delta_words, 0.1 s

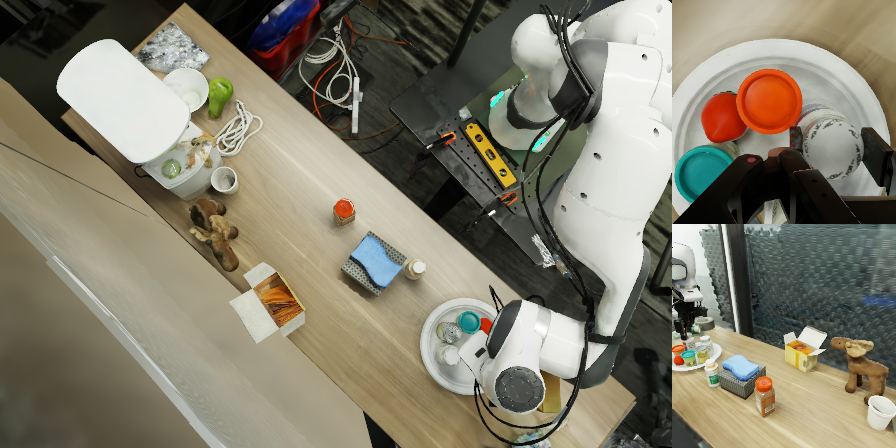R 335 1073 -108, 20 98 -1, -5 0 -100, 39. Camera 1165, 0 98 19, 100 0 0

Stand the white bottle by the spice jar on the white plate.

R right 2 down 8 near 4 tipright 1 close 39
